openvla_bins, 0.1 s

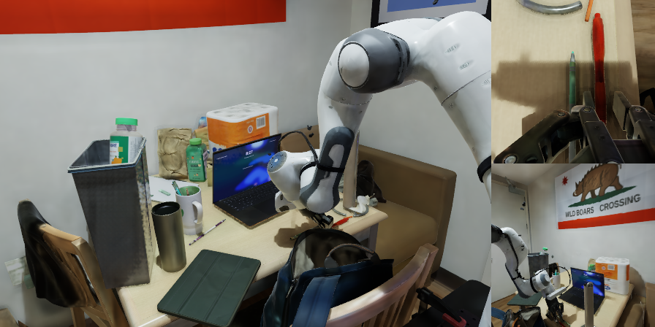R 265 208 1091, 53 63 57, 54 27 -79, 26. Camera 621, -4 -93 -36

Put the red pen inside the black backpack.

128 128 128 128 128 128 76
